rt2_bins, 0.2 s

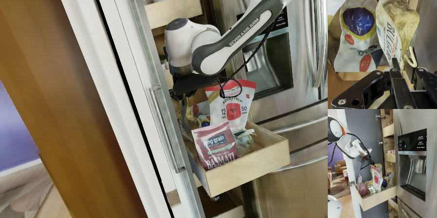R 633 115 209, 42 -29 -86, 56 83 -1, 13. Camera 87 691 447, 74 -61 -29, -68 -68 -28

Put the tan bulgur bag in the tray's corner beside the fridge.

0 125 130 139 128 128 128 255
